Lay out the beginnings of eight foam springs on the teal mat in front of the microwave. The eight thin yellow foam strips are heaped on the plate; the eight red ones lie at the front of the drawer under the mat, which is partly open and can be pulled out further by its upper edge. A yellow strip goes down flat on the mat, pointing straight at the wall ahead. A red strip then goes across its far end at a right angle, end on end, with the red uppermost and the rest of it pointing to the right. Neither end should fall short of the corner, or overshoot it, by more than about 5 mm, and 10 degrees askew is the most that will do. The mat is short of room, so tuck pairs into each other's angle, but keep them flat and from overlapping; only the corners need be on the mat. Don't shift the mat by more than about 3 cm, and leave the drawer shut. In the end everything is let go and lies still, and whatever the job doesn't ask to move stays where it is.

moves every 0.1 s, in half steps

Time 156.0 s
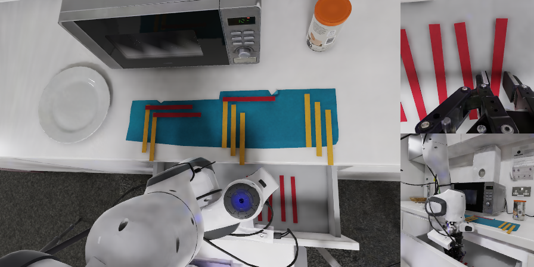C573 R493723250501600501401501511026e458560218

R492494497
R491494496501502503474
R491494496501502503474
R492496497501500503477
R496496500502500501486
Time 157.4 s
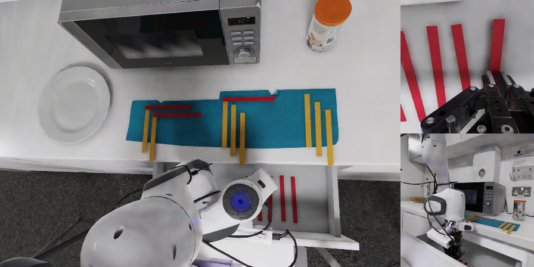C573 R493722249500600501401500511011e457558215

R500424500500526500490
R494382501500548500490
R487346499501574503490e512448222
R482316495501598503490e497462184
R487292491503622499490e474480171
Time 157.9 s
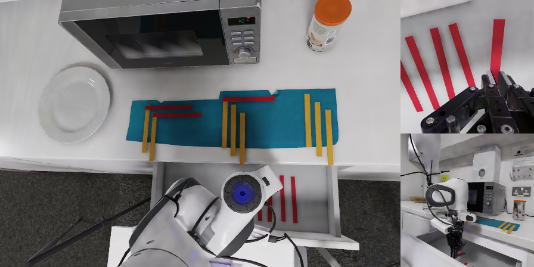C573 R492710251498600499405498530011e457553196

R499274487500638496490e449502177
R513254484500634493490e429524193
R521242485501622491490e416542224
R529260514500606488490e428538309
R532296542502586489490
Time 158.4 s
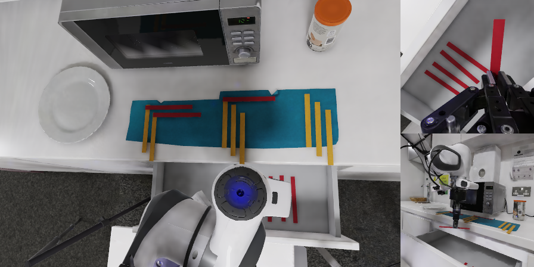C573 R493673252497600500443498582011e450554159

R531378592500570493490
R532446635495562497490
R533498674492558502490
R536526699489556502490
R541540717489552502490
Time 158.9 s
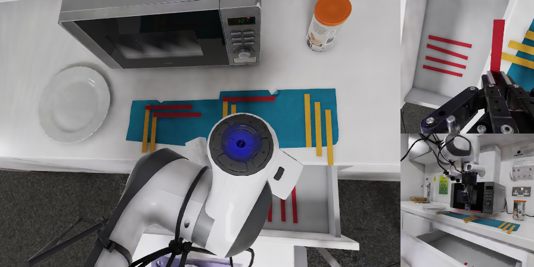C573 R497659272500600504478496598011e450552167

R546546725490550501490
R543552706491544499490
R539556687493540500490
R530564645496526500490
R522566610497516501490
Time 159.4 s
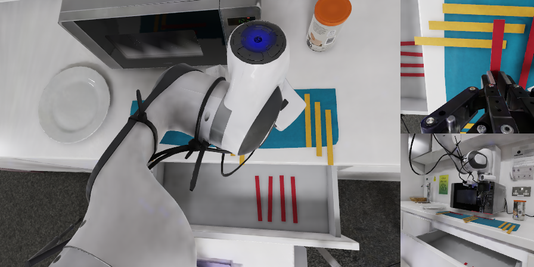C573 R503665300499600500501500600011e455553200

R514562574498508499490
R509554553
R503538540
R499526535
R498518532
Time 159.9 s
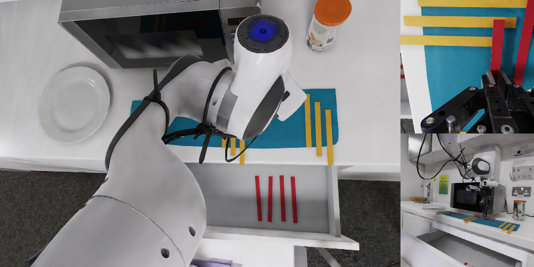C573 R505671305500600499503501600011e457555208

R497516531
R497516531
R497516527
R498514518
R501510510
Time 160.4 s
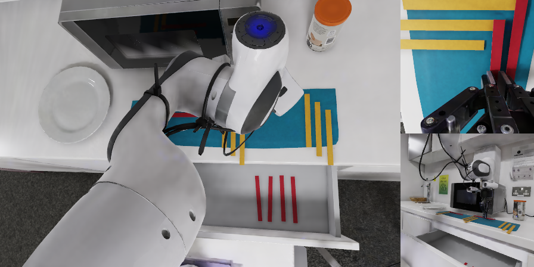C573 R504672308500600500504500600011e457556211

R502502504
hold
R502494497
R500494496
R500496493
R500496493
R500496493
R500496493
R500496493
R497496493
R497498493
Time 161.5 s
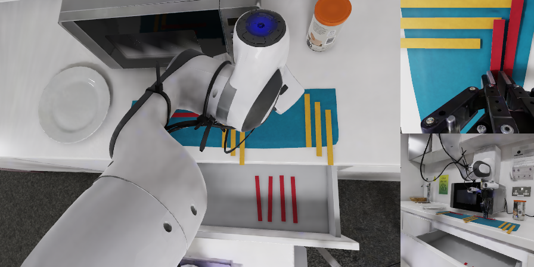C573 R505673309500600500505500600011e457557212

R497498493
R497500493
R497502493
R497502493
R498502496
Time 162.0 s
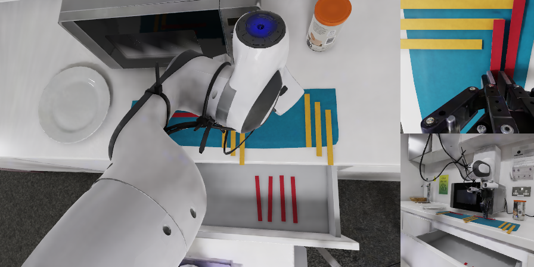C573 R504673309500600500505500600011e457557211

hold
hold
hold
hold
R500500500500500500515
R500500500500500500515
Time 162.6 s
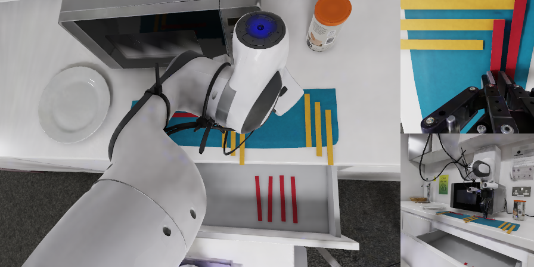C573 R504673308500600500505500600011e457557211

R500500500500500500515
R500500500500500500507
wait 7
R500486493500496500500
R500474486500494500500
R497468438500474500500
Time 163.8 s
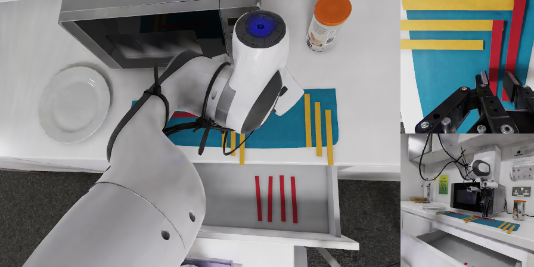C573 R504671308499600500503500600026e456556209

R496468395500454500500
R497470346498434499500
R494468313499424497500
R491466297501418498500
R484466292503414499500
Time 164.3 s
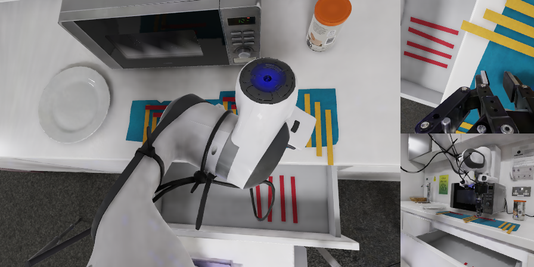C573 R504667285499600498470501595026e455551190

R482476296504412498500
R480488302506410499500
R481528341506410499500
R483564379506408499500
R489616429506408499500
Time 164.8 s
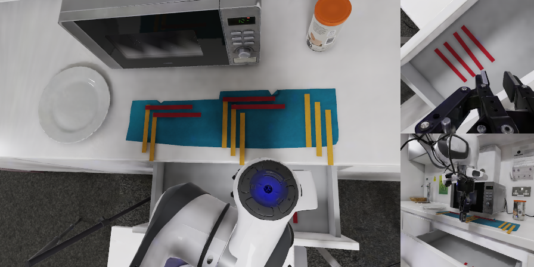C573 R501670250498600498421500562026e450554159

R498654470507408497500
R504682493505408496500
R511696505500408496500
R522692507495420492500
R532686506495434490500
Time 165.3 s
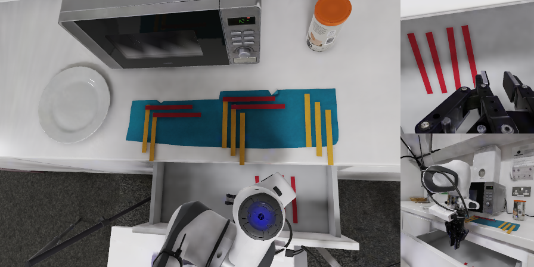C573 R495700247493600504401493514026e459552174

R543654504493454486500
R553630503492466483500e476550773
R553604503493476481500e481554718
R547586504492482483500e493554674
R542564501493486486500
